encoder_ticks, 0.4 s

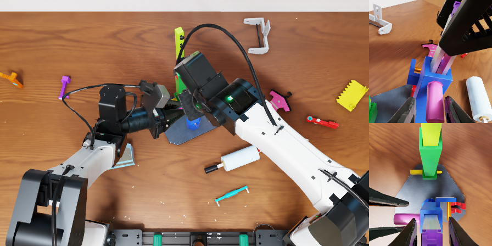R joints 43 99 89 -51 9 13, 344 12 215, 47 20 -86, 43 -90 2, 25. L joints -10 90 34 28 55 7, 331 51 163, 36 -89 -27, -87 -42 26, 24. Camera 29 36 909, 33 0 -94, 0 -100 0
2535,3172,3060,1471,2151,2194,25,1929,3076,2439,2363,2679,2123,24

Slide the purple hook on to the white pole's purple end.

2538,3167,3065,1461,2151,2198,25,1948,3067,2437,2343,2699,2140,24
